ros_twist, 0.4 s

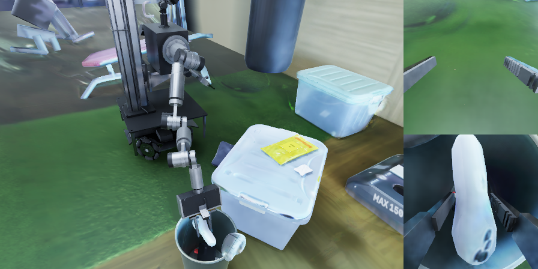R -109 -950 264, -1 -34 -94, -100 3 0, 47. L 595 389 218, 75 1 -66, -1 -100 -3, 92. Base. Camera -356 -1459 1104, 35 75 -56, 91 -42 0

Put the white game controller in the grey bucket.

right_twist: {linear: {x: -0.005, y: 0.002, z: -0.135}, angular: {x: 0.00, y: 0.00, z: -0.15}}
right_gripper: {position: 0.011}
left_twist: {linear: {x: 0.000, y: 0.000, z: 0.000}, angular: {x: 0.00, y: 0.00, z: 0.00}}
left_gripper: {position: 0.092}
cmd_vel: {linear: {x: 0.000, y: 0.000}, angular: {z: 0.000}}
